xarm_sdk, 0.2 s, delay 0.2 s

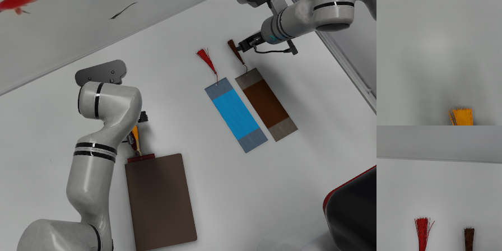R 463 -157 111, 41 3 -91, 8 -100 0, 21. L 438 189 42, 19 -4 -98, -20 -98 0, 20. Camera 169 172 806, 24 -13 -96, -48 -88 0
right.set_servo_cartesian([463.4, -157.0, 111.3, 179.8, -24.0, 4.9])
right.set_gripper_position(278)
left.set_servo_cartesian([438.0, 188.6, 42.1, -179.8, -11.3, -11.8])
left.set_gripper_position(266)

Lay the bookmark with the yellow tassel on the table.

right.set_servo_cartesian([463.6, -157.3, 111.3, 179.9, -24.1, 4.8])
right.set_gripper_position(291)
left.set_servo_cartesian([447.8, 186.9, 33.4, -180.1, -11.9, -11.3])
left.set_gripper_position(275)
